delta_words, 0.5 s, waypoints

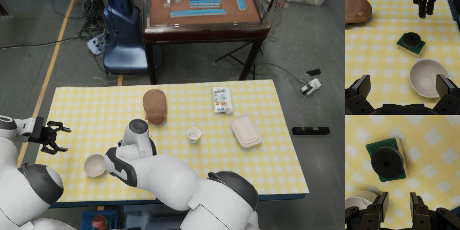R -232 1001 281, -31 95 -8, 70 17 -69, 29. L -496 919 340, 71 70 4, 6 -1 -100, 85. Camera 1147, -1 89 45, 100 1 0

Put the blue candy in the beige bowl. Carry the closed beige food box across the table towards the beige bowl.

R right 181 up 28 away 8 tipnear 27 cw 38 tipleft 12 close 1 L right 181 near 46 ccw 1 open 1
